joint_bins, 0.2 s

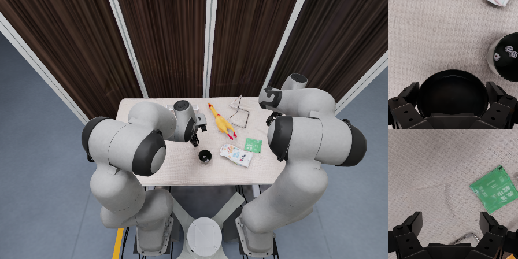R joints 18 7 -34 -132 6 137 75, 501 -393 167, 0 0 -100, -63 77 0, 72. L joints 11 4 -35 -149 -14 158 22, 418 50 109, 4 -17 -98, -98 -22 -1, 81. Camera -126 37 1099, 52 2 -85, 1 -100 -1

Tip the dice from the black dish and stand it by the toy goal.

132 129 132 120 129 137 134 215 149 139 115 131 54 137 207 123
